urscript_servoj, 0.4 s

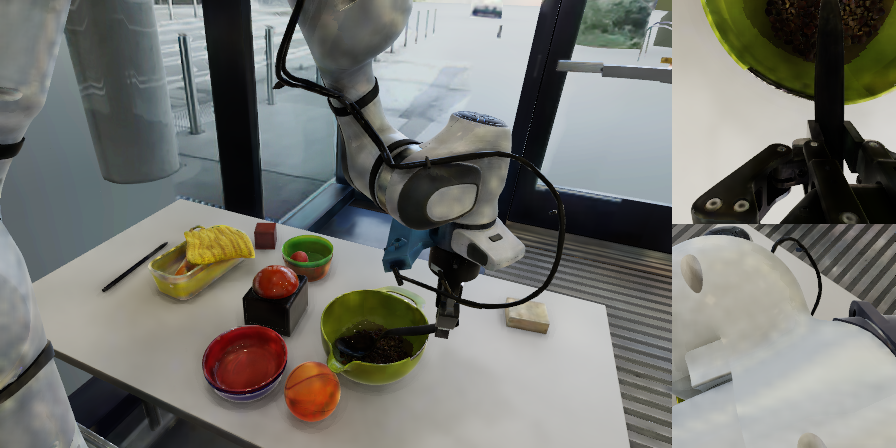R joints -22 25 -9 -128 11 154 40, 461 -290 111, 0 0 -100, 98 18 -1, 20. Camera -87 -333 596, 80 35 -50, 41 -91 2
servoj([-0.3778, 0.4408, -0.1612, -2.2286, 0.1847, 2.6963, 0.6961])
rq_move(196)

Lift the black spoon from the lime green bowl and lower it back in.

servoj([-0.3859, 0.4525, -0.1534, -2.2205, 0.2016, 2.7043, 0.6807])
rq_move(254)
